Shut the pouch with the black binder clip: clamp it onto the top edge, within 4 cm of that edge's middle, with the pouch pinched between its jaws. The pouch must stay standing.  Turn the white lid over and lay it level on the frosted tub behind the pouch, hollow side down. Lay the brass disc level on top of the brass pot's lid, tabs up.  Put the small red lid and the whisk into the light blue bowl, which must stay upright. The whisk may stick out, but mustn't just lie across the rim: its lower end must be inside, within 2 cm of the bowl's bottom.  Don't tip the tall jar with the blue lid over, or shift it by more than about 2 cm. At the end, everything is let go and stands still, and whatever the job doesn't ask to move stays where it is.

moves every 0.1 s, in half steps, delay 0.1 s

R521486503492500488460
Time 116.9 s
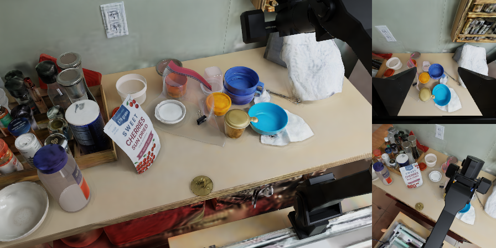C551 R548598402481562576597500525087

R546472506485500479460
R536476504491500482460
R510492502497500495481
hold
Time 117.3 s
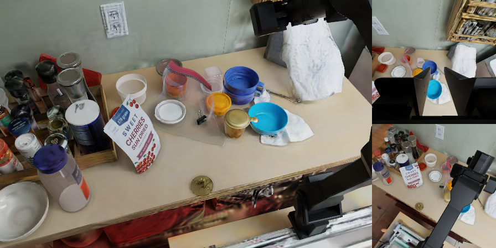C551 R553595402487568572596492525029

hold
hold
R507516510497500495500
R523560536487500484500
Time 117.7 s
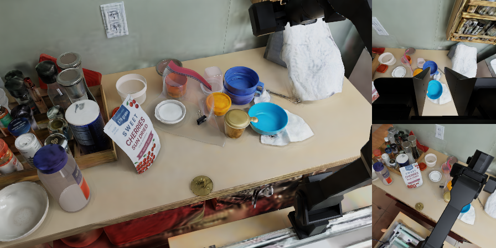C551 R553595403487569572597492525029

R547624561476498470500
R571676569464494460500
R589708556454490458500
R595716528451488462500
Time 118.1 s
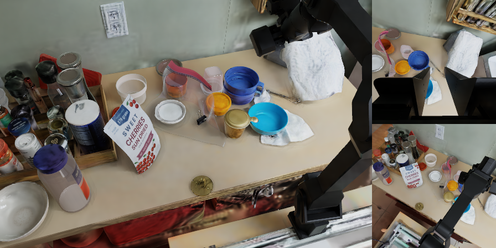C551 R564622414501582557592477531029

R592700500453488470500
R574660482462488479500
R545598482474492489500
R517542489488496495500
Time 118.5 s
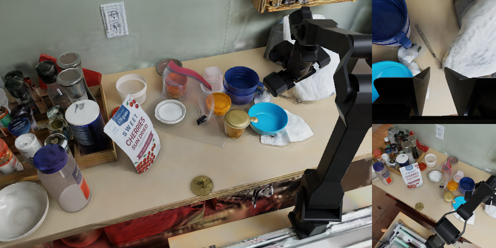C551 R581658413514594531584472546029

R504506498
hold
hold
hold
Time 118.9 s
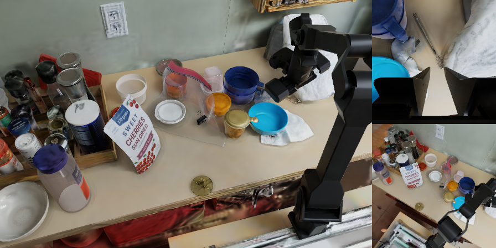C551 R582661413515595529584472547029

R497518515500492500500
R485562546500472504500
R478596567501456506500
R479586556501462506500
R490540525501482502500
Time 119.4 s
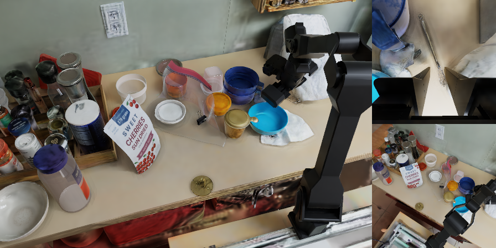C551 R579674421507595531573474563029

R496506505
R498508501
R498506501
R498506501
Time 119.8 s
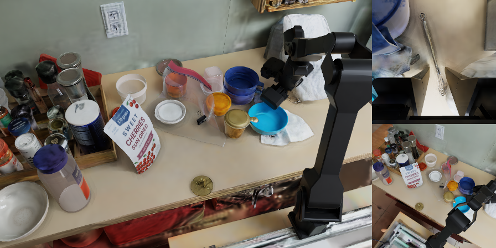C551 R579676423505595532571474566031

R498508501
R500508500
R498506501
R499508498
R498506501
R498506501501500502495
R498506501500500500495
R500508500498500501495
R500506500498500501495
R499506498498500501495
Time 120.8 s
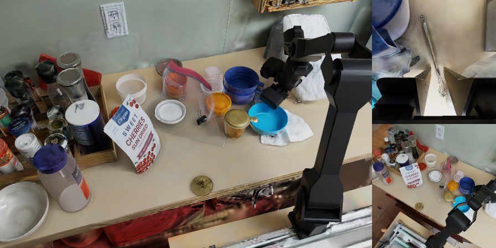C551 R578676423504595532571475566020

R502506499500500500495
R500504500500500500495
R500504500500500500495
R501498497498500501495
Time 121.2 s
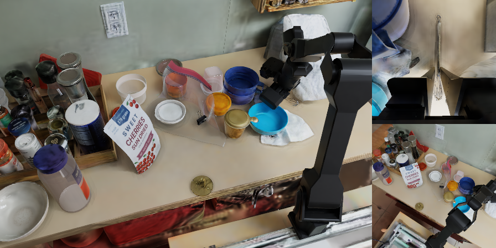C551 R578676423505594533571474566011

R499500494498500501495
R498502496498500501496
R498502496
hold
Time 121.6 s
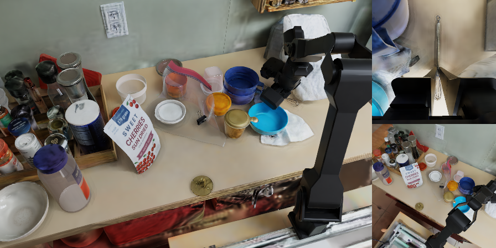C551 R578676423505595532571474566004

R499502498500500500507
hold
hold
hold
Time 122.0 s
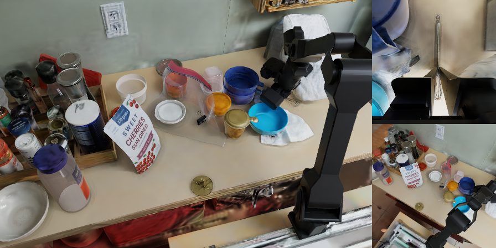C551 R578676423505594532571474566004

hold
R496478488
R495456478
R488432477505512509500
R479420481511526517500
R466422477514534520500
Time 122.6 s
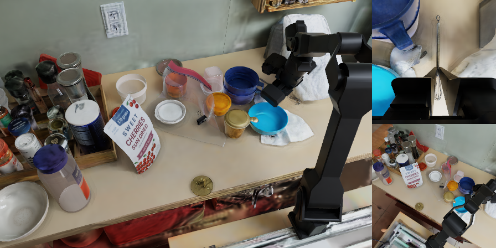C551 R576667419503595532575476562004

R456430471514534520500
R470460481508520512500
R491482496505506504500
R504496503
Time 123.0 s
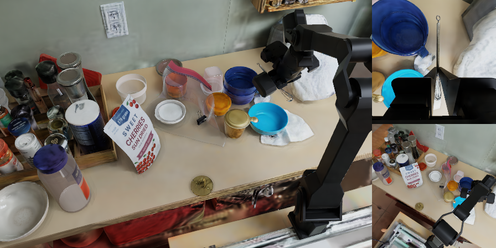C551 R570657414500592538587481546004

R502496504
R502496504
R501494502
R499496503
hold
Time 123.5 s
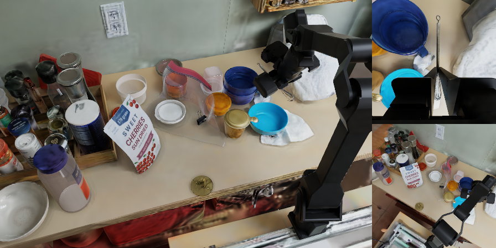C551 R570657414500592539587481546004

hold
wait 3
R498500496501504502500
R495498485504512507500
R490496471506524517500
